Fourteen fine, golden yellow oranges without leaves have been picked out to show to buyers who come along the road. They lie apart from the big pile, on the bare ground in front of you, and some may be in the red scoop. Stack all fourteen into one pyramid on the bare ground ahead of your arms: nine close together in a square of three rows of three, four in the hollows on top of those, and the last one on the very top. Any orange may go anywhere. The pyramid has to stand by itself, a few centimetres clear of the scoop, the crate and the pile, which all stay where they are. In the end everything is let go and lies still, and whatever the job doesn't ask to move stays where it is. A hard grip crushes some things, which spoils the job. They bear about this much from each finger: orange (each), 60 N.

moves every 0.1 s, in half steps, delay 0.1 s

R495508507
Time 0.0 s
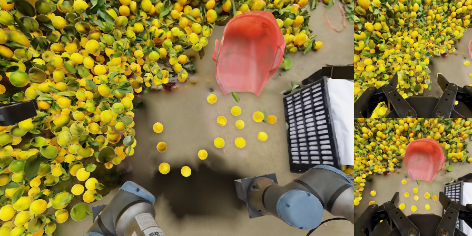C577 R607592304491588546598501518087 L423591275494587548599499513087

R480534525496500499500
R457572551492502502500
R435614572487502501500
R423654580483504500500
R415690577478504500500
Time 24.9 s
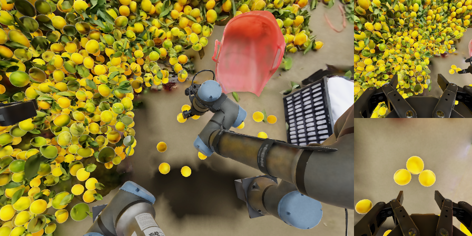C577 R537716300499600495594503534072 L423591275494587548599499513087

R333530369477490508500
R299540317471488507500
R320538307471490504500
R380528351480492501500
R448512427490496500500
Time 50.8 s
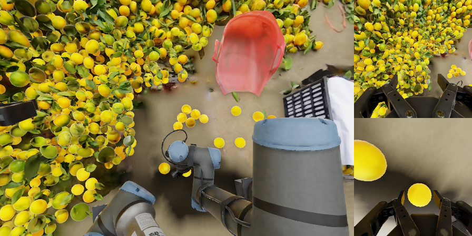C577 R531735228522592468581501558066 L423591275494587548599499513087

R501500498500498500460
R500500500500498500460
R500500500500500500460
R500500500500500500460
R500500500500500500460
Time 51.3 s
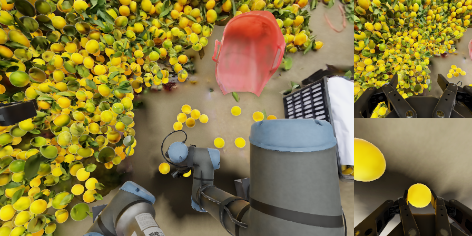C577 R531736227522592468581500558050 L423591275494587548599499513087

hold
hold
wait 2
R491454513
R483408525
R482418522
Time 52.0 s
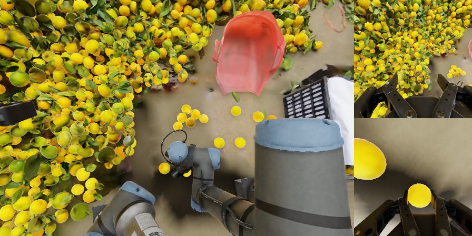C577 R530731228523592468581500559049 L423591275494587548599499513087

R492466509
R500502500
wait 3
R497508529505506503490
R490522602520518514490
R491532691538536522490
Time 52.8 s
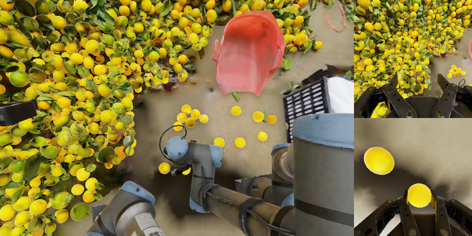C577 R528725234520593470582501557049 L423591275494587548599499513087

R508532749551546525490
R530522745550548520490
R535510678537536513490
R521502585517518507490
R507500522503504502490
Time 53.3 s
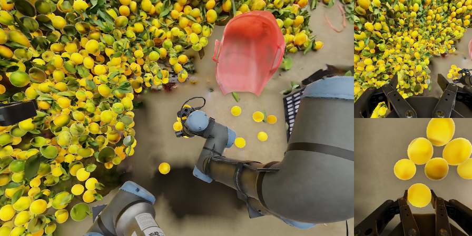C577 R531730280500600499596500529049 L423591275494587548599499513087

hold
hold
hold
hold
R498512503
R495524507
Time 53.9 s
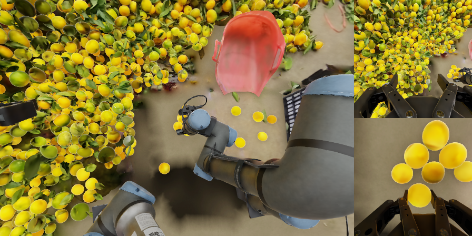C577 R532730281500600500596500529049 L423591275494587548599499513087

R495526507
R498526503
R500528500
R500520500
R500508500503500499514
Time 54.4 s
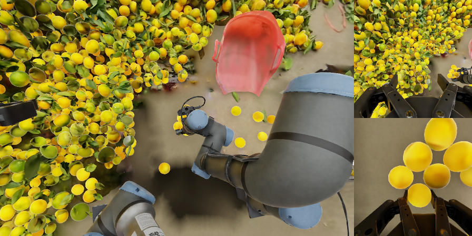C577 R531736282500600500596500529049 L423591275494587548599499513087

R499498502503500499507
R500498500502500501507
R500500500
hold
hold
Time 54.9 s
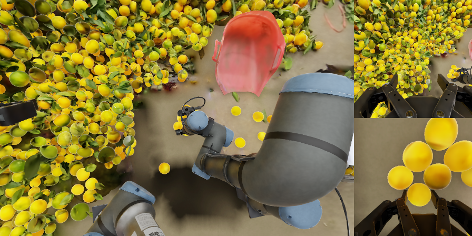C577 R531737282499600500596500529056 L423591275494587548599499513087

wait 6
R498452499
R498404499
R526378523501510498510
R554394545502518497510
R548438540501516498510
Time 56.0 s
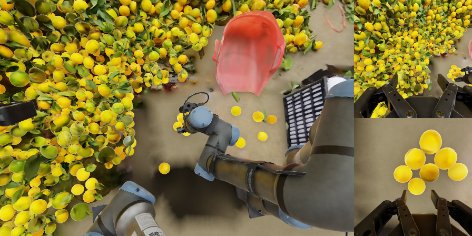C577 R534721284500600501597499525061 L423591275494587548599499513087

R519474515
hold
hold
hold
R514504505500502500500
R542512520503508499500
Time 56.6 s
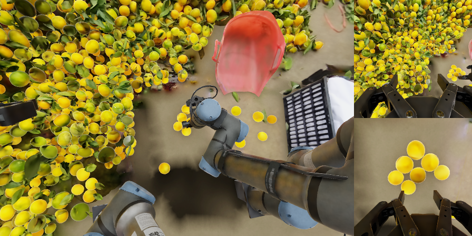C577 R538716288501600501598499521067 L423591275494587548599499513087

R589524537503516499500
R637534549506524499500
R678540548506530499500
R710540538507534497500
R729538518505538496500
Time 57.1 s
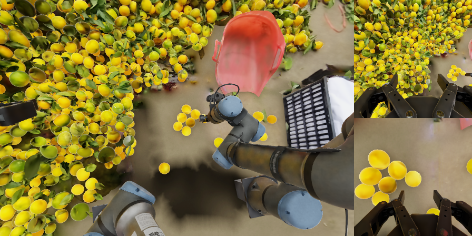C577 R570723297502600505600498501067 L423591275494587548599499513087

R737532492505542496500
R734524465505542496500
R719516440505540496500
R696508422505538496500
R664502414503536495500
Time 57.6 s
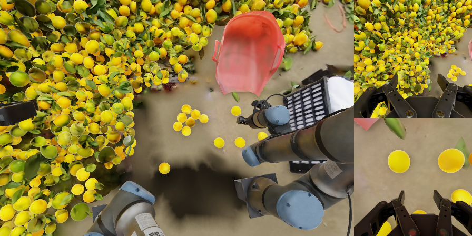C577 R622729289507599507595496469067 L423591275494587548599499513087

R630496418503530495500
R593496433502522497500
R555496456501512498500
R525498481
R506498495
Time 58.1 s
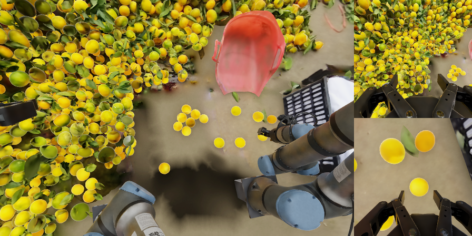C577 R642728275510599507589494455067 L423591275494587548599499513087

hold
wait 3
R502512504
R502524504
R504534505
R503532502
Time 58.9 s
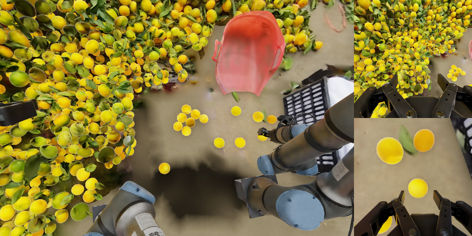C577 R642730276510599508589494455067 L423591275494587548599499513087

R505534503
R503534502
R504534505
R502526504
R502516501500502500460
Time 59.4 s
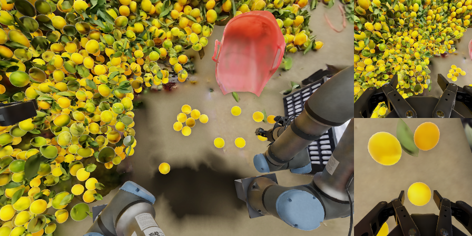C577 R643738277510599508589494455067 L423591275494587548599499513087

R500506500500500500460
R500502500500500500460
R500500500500500500460
R501500498500500500460
R501500498500500500460
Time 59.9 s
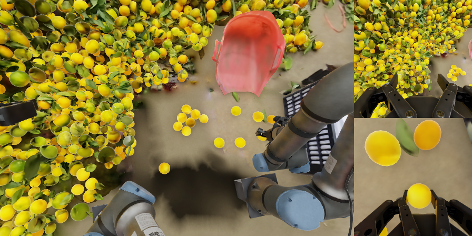C577 R643739277510599508589494454051 L423591275494587548599499513087

R500502500500500500460
hold
hold
hold
hold
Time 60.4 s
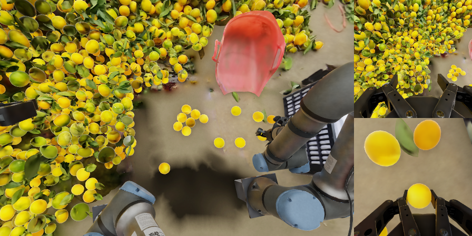C577 R643739277510599508589494454051 L423591275494587548599499513087

R495452497
R492404494
R460380484499488502490
R432396475499478502490
R406414464496470502490
R439448479499482502490
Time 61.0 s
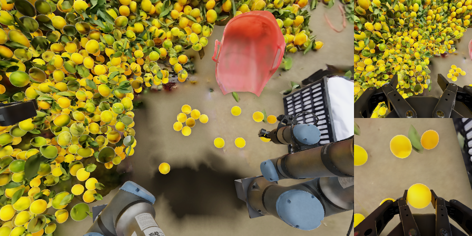C577 R634720273509599507592494462051 L423591275494587548599499513087

R473480493499492502490
R500500500
hold
hold
hold
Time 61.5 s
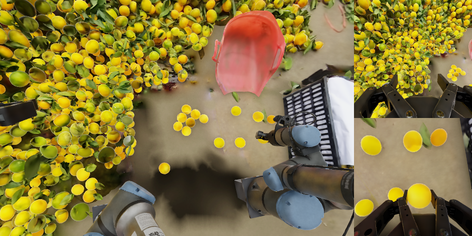C577 R629715271508599506594494468051 L423591275494587548599499513087

hold
R488502511500496500490
R447508538499484502490
R388516573498468503490
R327526592494454505490
R281534587491446506490
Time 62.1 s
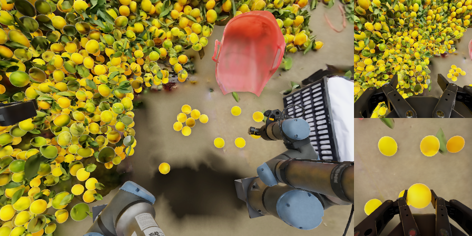C577 R612717282505600507599496484051 L423591275494587548599499513087

R251540564491442506490
R243540534492442504490
R262540503493446503490
R307534483492456502490
R376524479494472501490
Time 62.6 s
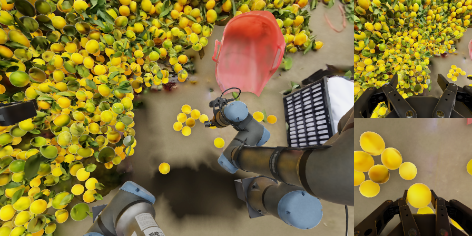C577 R561725290500600502597500524051 L423591275494587548599499513087

R445512488497488501490
R488504496
hold
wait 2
R502512501
R502524501
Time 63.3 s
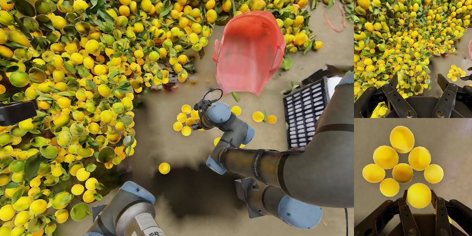C577 R550728288500600500595500532051 L423591275494587548599499513087

R501534503
R498534503
R499534504
R501532503
R501528503
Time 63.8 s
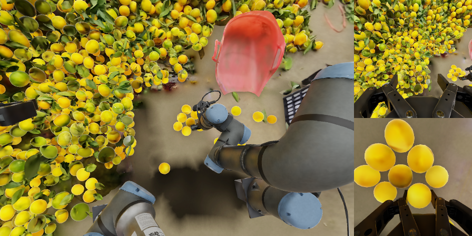C577 R550735288500600500595500532051 L423591275494587548599499513087

R499516502501500498514
R499506502501500498507
R500500500500500500507
hold
hold
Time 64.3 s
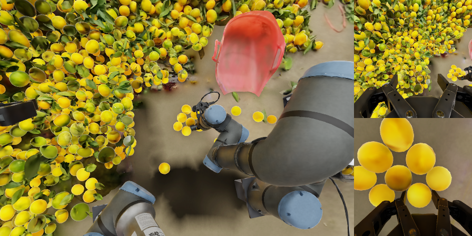C577 R550737289500600500595500532058 L423591275494587548599499513087

hold
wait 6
R500452500
R500404500
R530380513506516499509
R563396524509530497509
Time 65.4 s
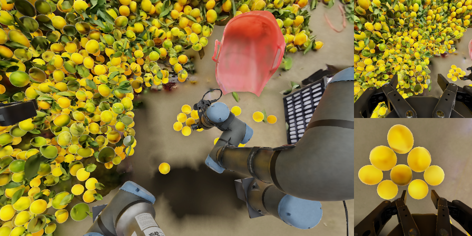C577 R551724289500600500595500531058 L423591275494587548599499513087

R596414537513542495508
R602420539513542495500
R568452525509526497500
R528480509504510501500
hold
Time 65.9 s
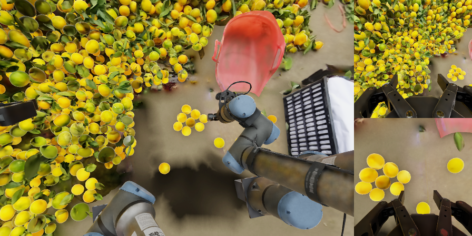C577 R568710295504600508600495506067 L423591275494587548599499513087

hold
hold
hold
R514504507501508498500
R547512527502526497500
R597522550505554496500
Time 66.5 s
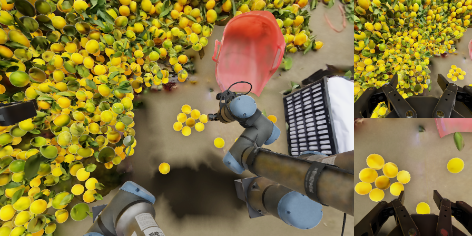C577 R570710296504600508600495503067 L423591275494587548599499513087

R646532567509580497500
R690538566512598496500
R723544555515610493500
R741546531513614492500
R743546503514614490500
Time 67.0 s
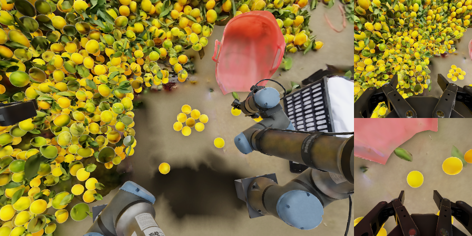C577 R609718309515598510578494438067 L423591275494587548599499513087

R729542479514606490500
R697536461514594490500
R652528460512572494500
R595518468508546496500
R542508485503520499500
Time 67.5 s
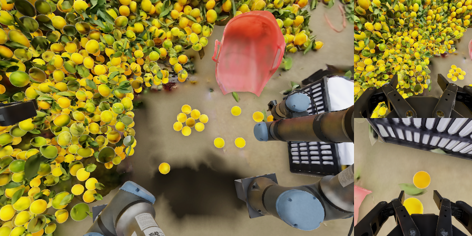C577 R654727303527596504515499401067 L423591275494587548599499513087

R509502497
hold
hold
hold
R503510502
R508522503
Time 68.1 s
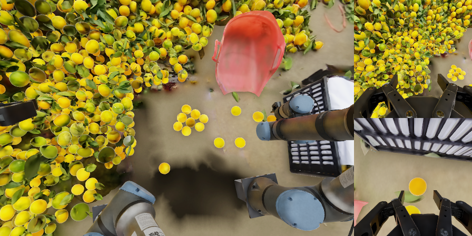C577 R657728302527596503510500400067 L423591275494587548599499513087

R509532501
R509532501
R509532501
R510532502
R510532500
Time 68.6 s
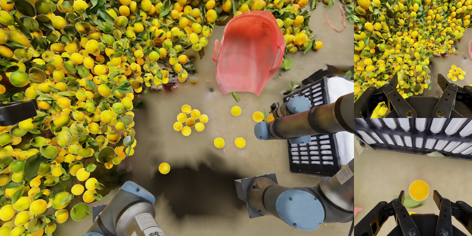C577 R659735303527596503510500400067 L423591275494587548599499513087

R510530500
R506518499500500500460
R502508501500500500460
R500500500500500500460
R500502500498500499460
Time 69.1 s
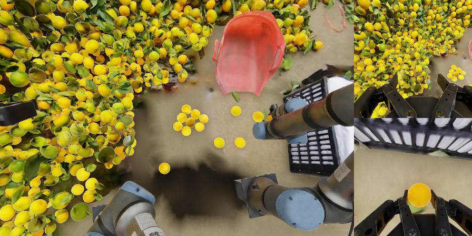C577 R660739303527596503510500400049 L423591275494587548599499513087

R500502500498500499460
R500500500500500500460
R498500499500500500460
hold
hold
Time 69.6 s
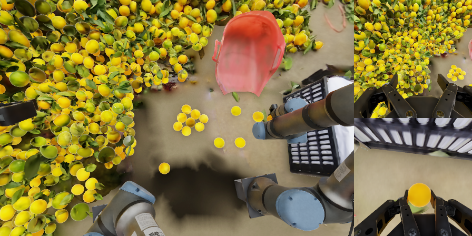C577 R660739303527596503510500400047 L423591275494587548599499513087

hold
hold
R490454498
R480406498
R451382486499484502490
R430396471498468503490
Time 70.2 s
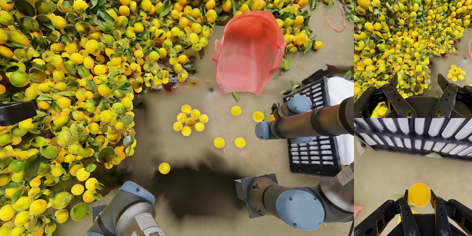C577 R658729302527596502511499401047 L423591275494587548599499513087

R410414454495456504490
R405420454495458504490
R401426453494458505490
R399428452494458505490
R399428452495456504490
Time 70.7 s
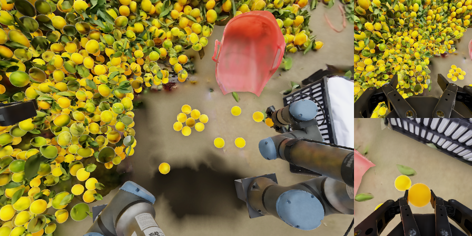C577 R635708290522597506544495411047 L423591275494587548599499513087

R401428450495456504490
R401426450495456504490
R401426450494458505490
R436454470498474503490
R474480489499490502490
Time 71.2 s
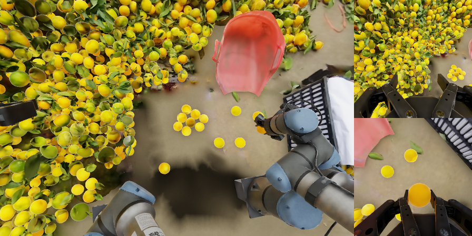C577 R613692279517598508571494430047 L423591275494587548599499513087

hold
hold
hold
hold
R491502506500496500490
R463510515499484502490
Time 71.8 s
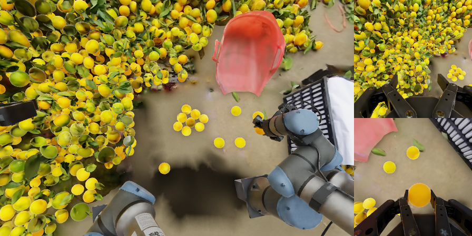C577 R613692280517598508571493430047 L423591275494587548599499513087

R423522527495468504490
R384536534491452506490
R355552531490440508490
R333570520490432508490
R321586505490428508490
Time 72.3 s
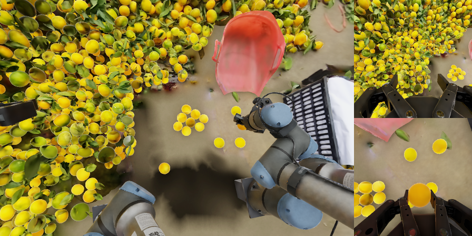C577 R590700286510599507590494457047 L423591275494587548599499513087

R324598487488426506490
R335606468488428506490
R355604456490432508490
R383596451491442506490
R416576456494456505490
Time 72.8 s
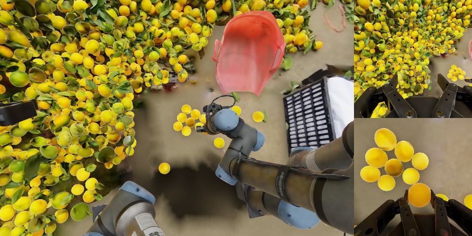C577 R553722281501600502599498512047 L423591275494587548599499513087

R450550467496472502490
R479522485499488502490
R495506497
hold
hold
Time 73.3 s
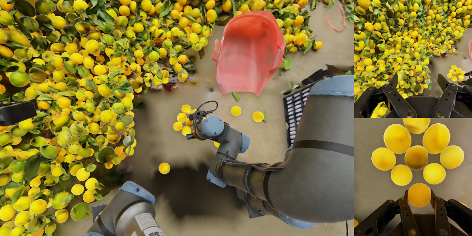C577 R544730276500600500596500528047 L423591275494587548599499513087

hold
R500512500
R499524502
R498532503
R498532503
R499526502
R500516500499500497514
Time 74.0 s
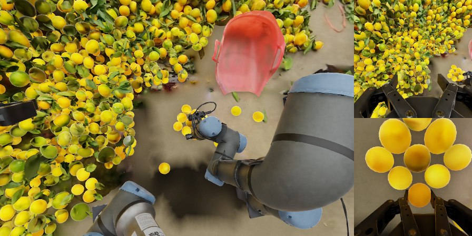C577 R544737276500600500596500528047 L423591275494587548599499513087

R500504500499500497508
R500500500500500500508
hold
hold
hold
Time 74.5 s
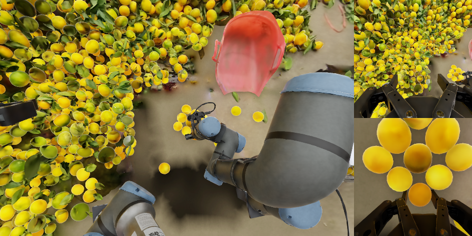C577 R544737276500600500596500528055 L423591275494587548599499513087

hold
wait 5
R500452500
R500404500
R532380493497498498518
R566396482492496494518
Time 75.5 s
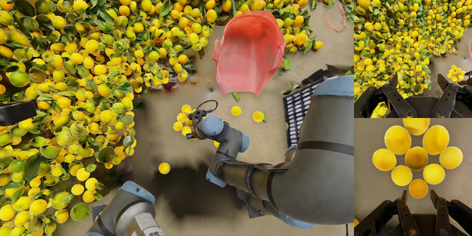C577 R544727276500600500596500528056 L423591275494587548599499513087

R556440486493498495517
R521474495
hold
hold
hold
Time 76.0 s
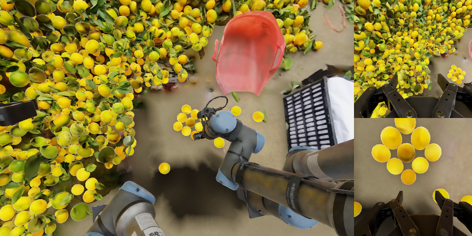C577 R552716274502600497596499529073 L423591275494587548599499513087

R553526490495498497500
R652562464487494491500
R690570447484494489500
R622540461490496493500
R532510488
hold
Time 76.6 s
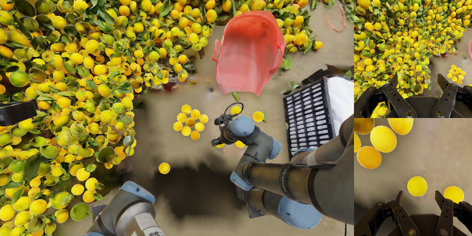C577 R577726267508599489594496533073 L423591275494587548599499513087

hold
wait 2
R501512498
R502524497
R503534495
R503532495
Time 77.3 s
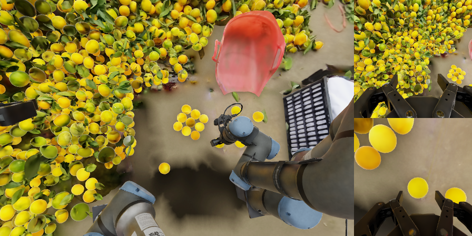C577 R577729267508599489594496533073 L423591275494587548599499513087

R502532497
R501532496
R501532496
R501532496
R501520498500500500460
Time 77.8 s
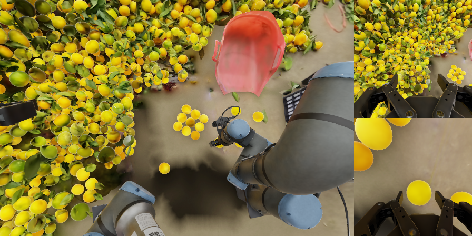C577 R578736266508599489594496533073 L423591275494587548599499513087

R501508498500500500460
R500500500500500500460
R500500500500500500460
R500500500500500500460
R500500500500500500460
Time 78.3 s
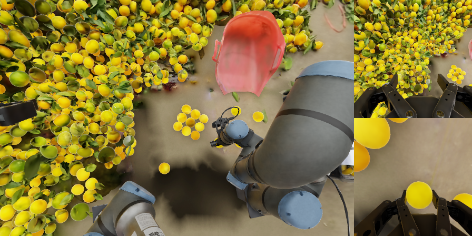C577 R578738266508599489594496533056 L423591275494587548599499513087

hold
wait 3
R497452505
R494404508
R480380542502488504490
R474396569504476508490
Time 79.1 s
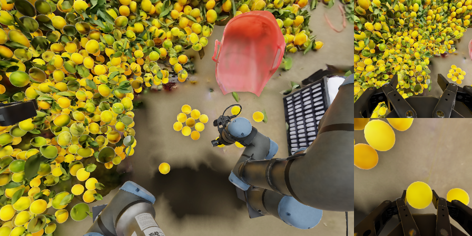C577 R577725268508599489594496534056 L423591275494587548599499513087

R479440558504480505490
R491474523503492502490
hold
hold
hold
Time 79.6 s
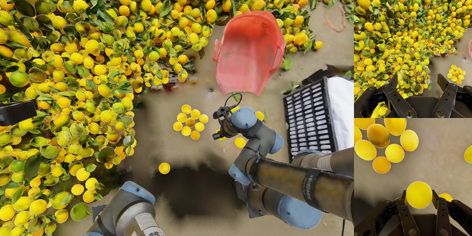C577 R574717275506599492591497542056 L423591275494587548599499513087

hold
R484500513499494502490
R440504548502480504490
R384508590504462508490
R343512617508448510490
R334514621508442510490
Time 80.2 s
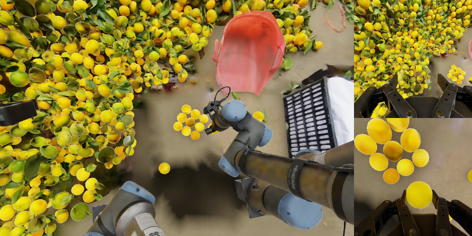C577 R561718286504600495583499556056 L423591275494587548599499513087

R354516605509448508490
R401512570505464506490
R456506532503484502490
R488502506
hold
